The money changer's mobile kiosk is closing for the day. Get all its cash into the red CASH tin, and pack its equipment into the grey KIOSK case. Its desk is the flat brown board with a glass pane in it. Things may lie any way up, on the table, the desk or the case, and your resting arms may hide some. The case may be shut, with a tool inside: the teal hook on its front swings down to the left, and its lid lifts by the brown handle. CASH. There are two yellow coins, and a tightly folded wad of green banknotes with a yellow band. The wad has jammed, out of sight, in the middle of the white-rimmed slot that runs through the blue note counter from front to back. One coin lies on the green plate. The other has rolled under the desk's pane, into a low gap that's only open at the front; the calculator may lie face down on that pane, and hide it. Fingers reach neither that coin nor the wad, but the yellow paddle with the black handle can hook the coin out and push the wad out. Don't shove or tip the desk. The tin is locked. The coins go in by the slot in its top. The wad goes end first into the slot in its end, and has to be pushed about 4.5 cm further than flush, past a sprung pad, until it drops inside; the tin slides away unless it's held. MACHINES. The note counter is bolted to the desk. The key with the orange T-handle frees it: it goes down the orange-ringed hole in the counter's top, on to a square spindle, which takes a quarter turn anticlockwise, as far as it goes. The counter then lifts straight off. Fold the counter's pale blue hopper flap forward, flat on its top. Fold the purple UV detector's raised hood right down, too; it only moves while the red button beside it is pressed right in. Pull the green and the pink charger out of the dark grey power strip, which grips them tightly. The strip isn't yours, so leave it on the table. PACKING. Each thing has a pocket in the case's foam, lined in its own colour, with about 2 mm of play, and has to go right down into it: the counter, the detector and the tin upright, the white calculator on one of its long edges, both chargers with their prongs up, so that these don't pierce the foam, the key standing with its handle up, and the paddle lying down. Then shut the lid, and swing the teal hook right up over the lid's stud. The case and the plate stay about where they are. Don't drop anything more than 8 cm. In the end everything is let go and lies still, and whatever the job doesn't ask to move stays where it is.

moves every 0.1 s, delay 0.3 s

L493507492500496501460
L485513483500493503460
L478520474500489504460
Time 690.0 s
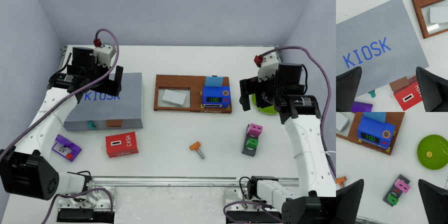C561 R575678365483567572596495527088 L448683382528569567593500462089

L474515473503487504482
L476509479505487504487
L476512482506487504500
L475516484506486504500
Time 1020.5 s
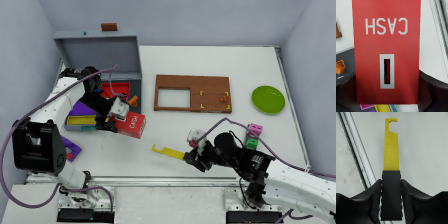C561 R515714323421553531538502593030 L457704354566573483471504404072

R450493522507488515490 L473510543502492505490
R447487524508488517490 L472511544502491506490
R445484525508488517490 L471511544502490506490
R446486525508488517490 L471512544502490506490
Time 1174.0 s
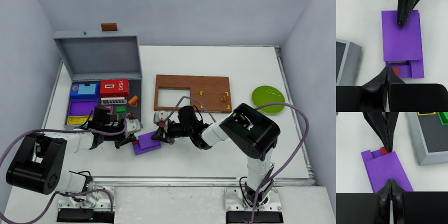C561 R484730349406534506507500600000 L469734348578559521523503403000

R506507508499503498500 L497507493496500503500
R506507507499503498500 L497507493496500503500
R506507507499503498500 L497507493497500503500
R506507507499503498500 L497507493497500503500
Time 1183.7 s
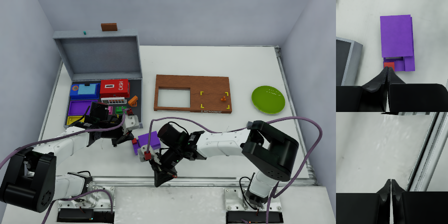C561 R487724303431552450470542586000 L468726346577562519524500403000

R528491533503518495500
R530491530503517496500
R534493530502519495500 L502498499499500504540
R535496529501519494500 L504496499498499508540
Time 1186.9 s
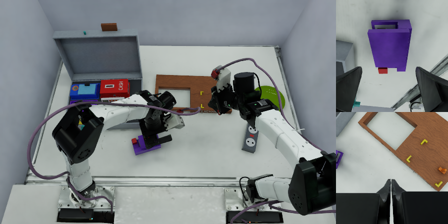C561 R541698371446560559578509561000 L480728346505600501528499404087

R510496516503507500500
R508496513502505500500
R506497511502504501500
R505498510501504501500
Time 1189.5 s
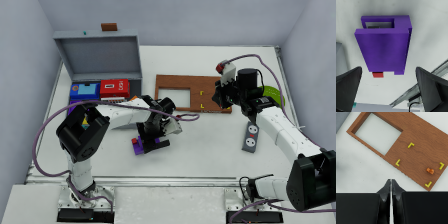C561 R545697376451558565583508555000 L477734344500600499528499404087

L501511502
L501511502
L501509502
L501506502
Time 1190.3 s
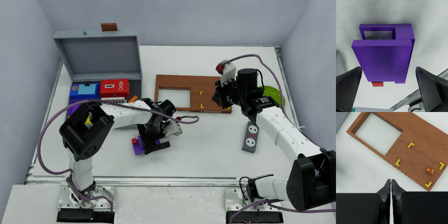C561 R545697376451558565583508555000 L478738344500600499528499404087

L500501500500500500464
L500500500500500500464
L500500500500500500474
L500500500499500500488
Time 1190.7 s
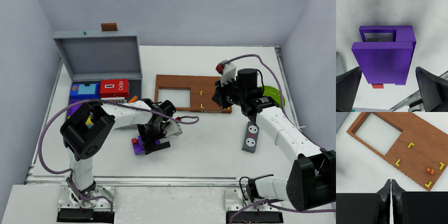C561 R545697376451558565583508555000 L478739344500600499529499404078

L500500500499500500488
L500500500499500500488
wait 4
L500497501
L501494501
L501486501
L501477501
L501459501
L501443501
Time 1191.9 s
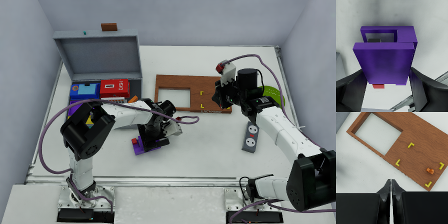C561 R545697376451558565583508555000 L478739345500600500529500404064

L491435505
L480432508501502498490
L465446512500503498490
L455461515499505499490
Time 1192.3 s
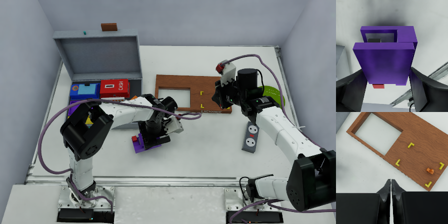C561 R545697376451558565583508555000 L479730346499600499529499404064

L454473515498507499490
L456477515498509498490
L459478515499510497490
L459477517500510496490
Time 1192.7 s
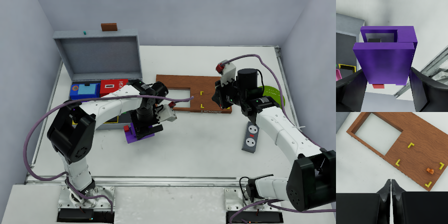C561 R545697376451558565583508555000 L468720352499600499529499404064

L460476518500510496490
L460475519501510496490
L462474520501510496490
L462475520501511496490
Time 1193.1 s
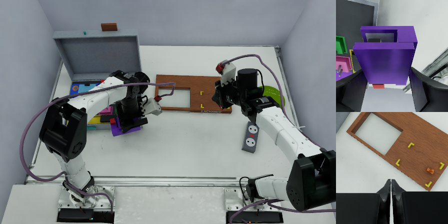C561 R545697376451558565583508555000 L454718358499600495525496403064

L462476519501511496490
L461479518500511496490
L461482517498510497490
L462484517498510497490
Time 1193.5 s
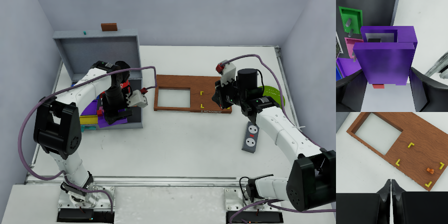C561 R545697376451559565583508555000 L442713366501600496520496402064

L462485517497510497490
L462484517498510497490
L462483517498510497490
L463483516498510497490
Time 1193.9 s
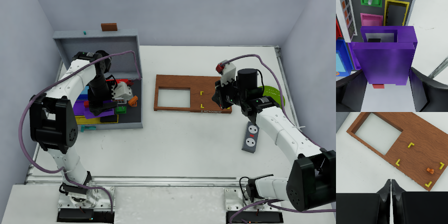C561 R545697376451559565583508555000 L429711374502600495515495401064

L463489515498510497490
L464495514498510497490
L475498507498508497490
L486507502498507497490
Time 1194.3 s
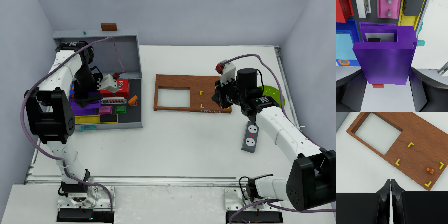C561 R545697376451559565583508555000 L416709382502600494510494401064

L496513499499506498490
L500516498500504498490
L501518499501503498490
L502516501502502498490
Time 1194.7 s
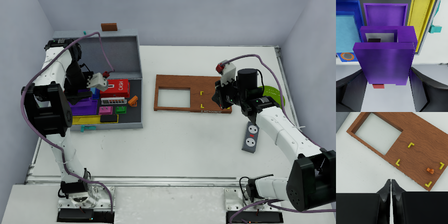C561 R545697376451559565583508555000 L408712385503600491505491401064

L502512503503502499490
L502509503503501499490
L501507502
L501504501
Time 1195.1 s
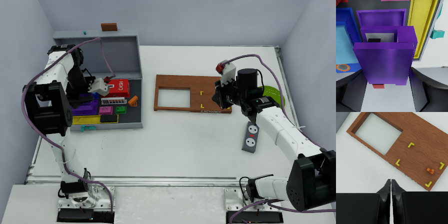C561 R545697376451559565583508555000 L408719384503599490503490401064

L502504500
L502504500
L502506499
L502504500
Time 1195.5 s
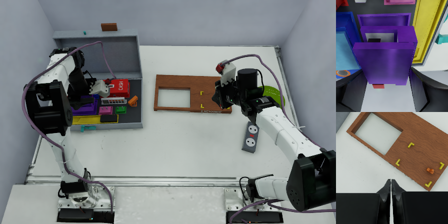C561 R545697376451559565583508555000 L408721385503600491503491400064

L502501499
L502498500
L502496499
L502496498
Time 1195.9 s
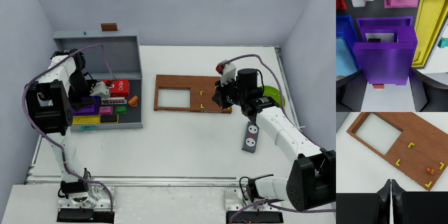C561 R545697376451559565583508555000 L408724385503600491503491400064

L502496498
L502496498
L502495499
L501495500
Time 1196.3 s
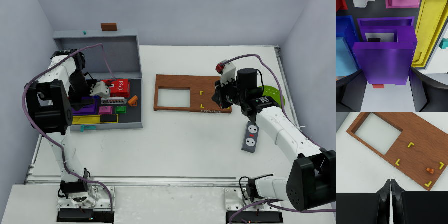C561 R545697376451559565583508555000 L408724385503600491503491400064

L500494500
L500494500
L500494500
L500495500
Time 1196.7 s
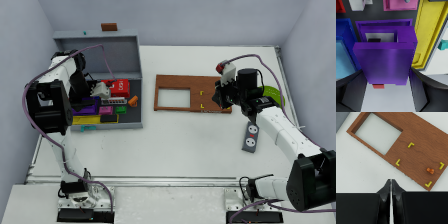C561 R545697376451559565583508555000 L409725384504599490502490401064

L500496500
L500498499
hold
hold
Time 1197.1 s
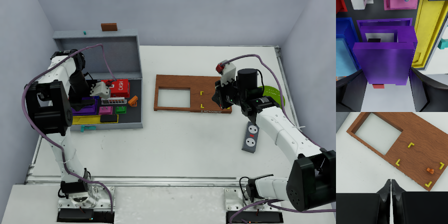C561 R545697376451559565583508555000 L409723385504600492502492400064

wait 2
L500501501
L499502502
L499504502
L499505502
L499507502
L499509502
L500511502
L499512503
L499511503
L499510504
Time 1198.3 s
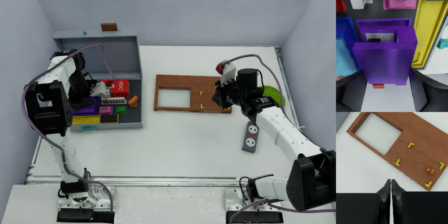C561 R545697376451559565583508555000 L409724384504600491502491400064

L498508504
L497507505
L496507506
L494507508
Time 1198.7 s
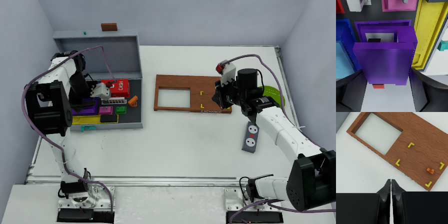C561 R545697376451559565583508555000 L409725384504600492502492400064

L493507509
L492507510
L493508510
L495510508
L497512506500500500490
L499513505501501501490
